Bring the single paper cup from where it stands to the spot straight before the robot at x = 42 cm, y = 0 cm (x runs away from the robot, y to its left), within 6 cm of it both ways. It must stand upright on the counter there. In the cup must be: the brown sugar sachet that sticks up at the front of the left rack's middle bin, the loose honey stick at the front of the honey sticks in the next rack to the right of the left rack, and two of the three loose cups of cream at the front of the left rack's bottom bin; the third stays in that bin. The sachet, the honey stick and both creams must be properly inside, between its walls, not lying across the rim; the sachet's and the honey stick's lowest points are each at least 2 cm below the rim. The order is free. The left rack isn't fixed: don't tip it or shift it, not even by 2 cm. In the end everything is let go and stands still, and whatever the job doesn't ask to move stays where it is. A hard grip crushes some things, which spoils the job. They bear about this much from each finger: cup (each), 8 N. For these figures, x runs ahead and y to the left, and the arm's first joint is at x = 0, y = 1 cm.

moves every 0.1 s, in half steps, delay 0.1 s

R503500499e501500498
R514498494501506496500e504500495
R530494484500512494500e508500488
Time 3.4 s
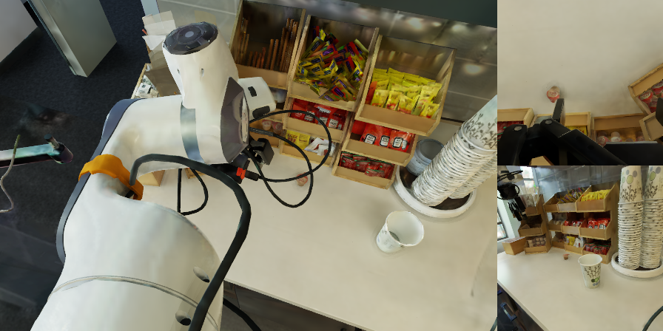C559 R490654343516598510410510543088e474569217

R552490474502518488500e514500481
R570486463501526484500e520500471
R585482449503532478500e526502462
R597480438503540476500e534502452
R607480431506544475500e542504446
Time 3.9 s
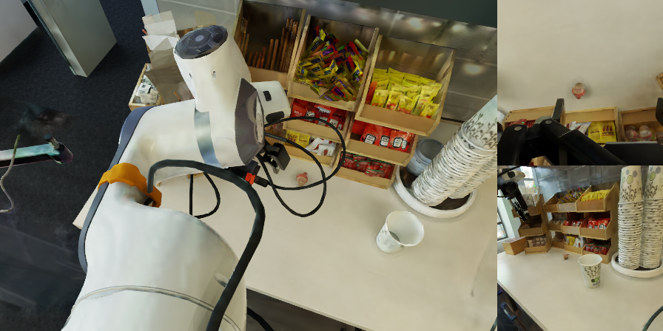C559 R502653339525596508418517554088e478569215

R616482425508548473500e549506442
R621488420511550472500e560510441
R624498419513552471500e571514440
R623510421515552471500e580518443
R619522426519550472500e591522449
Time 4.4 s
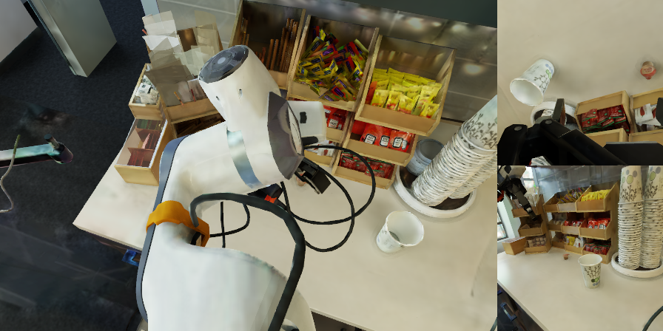C559 R526652328544590502442526577088e488570208

R613536433521548473500e600526456
R605550438520546475500e606532464
R594566447522542476500e611536474
R581578456522538476500e614542485
R567588466524532476500e615546494
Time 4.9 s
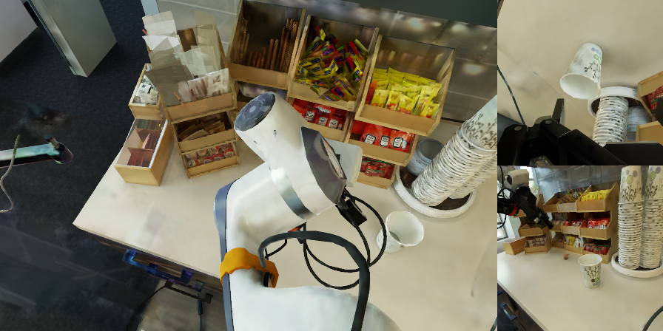C559 R549660317560580496473525593088e504574204

R553596477524528478500e614550504
R540602487525522481500e612552512
R527604494524518482500e605554520
R515604498524514484500e597556524
R504598501523510486500e588554527
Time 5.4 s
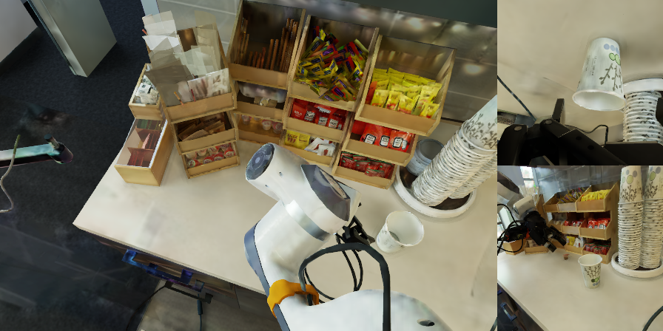C559 R560679313571570496492514599088e521581208

R496590505523506488500e579552529
R492580506519504491500e569548528
R489568507517504493500e557544526
R490552505512502495500e545536522
R492534504509502497500e535528515
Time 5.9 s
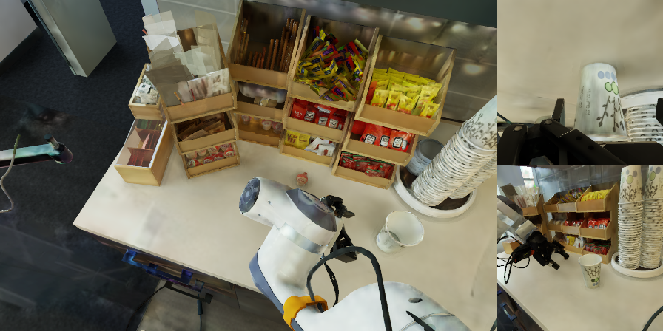C559 R560695314576566501496503600088e532587213

R497518503507502498500e523520507
R499508502
hold
hold
hold
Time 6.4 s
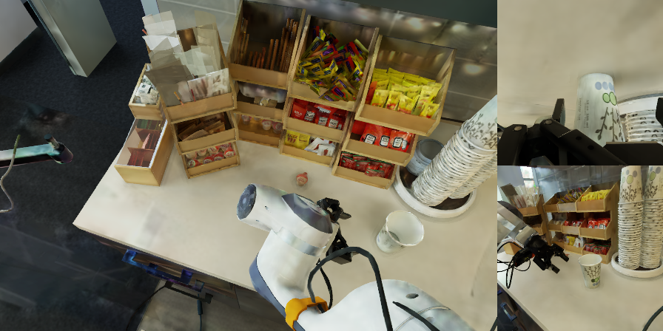C559 R559698314576565503496501600088e535590215

R521504500
R540506500
R565510501
R585510503
R592510506
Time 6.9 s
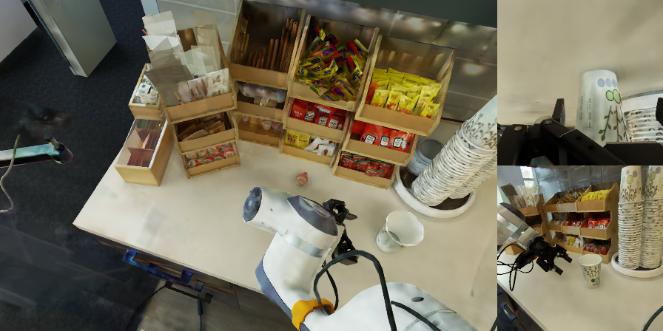C559 R564699314577563502497500600088e536591214

R568508509
R560504508498496506500
R553502510499494504500
R551500510499494504500
R550500509499494504500
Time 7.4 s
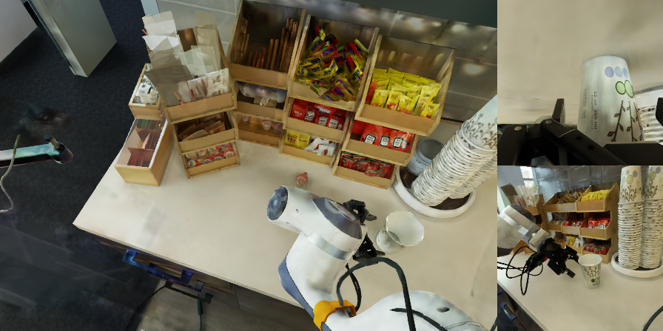C559 R576700314578563501499500600088e539593213

R539500508498494506500
R533500508498494506500
R529500507501494504500
R529500507501494504500
R529500507501494504500
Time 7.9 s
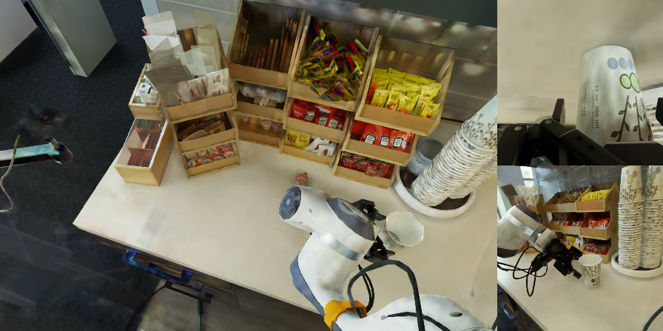C559 R582700314578563501499500600088e539595212

R529498507499494504500
R527498506499494504500
R521498507499494504490
R517498507499494504490
R512498508499494504493
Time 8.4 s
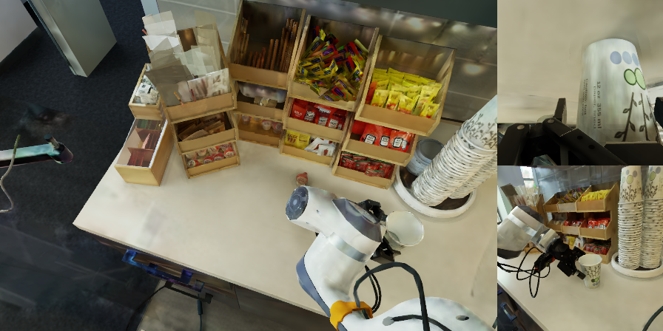C559 R585701314578563501499500600082e540595212

R510498507499494504500
R510498507501494504500
R508498507501494504500
R509498505499496504500
R506498502
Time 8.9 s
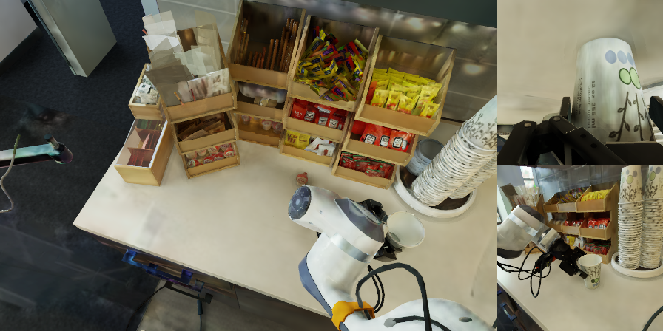C559 R586701315577564502498500600078e540595212

hold
hold
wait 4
R499490497
R499480497
R499456497
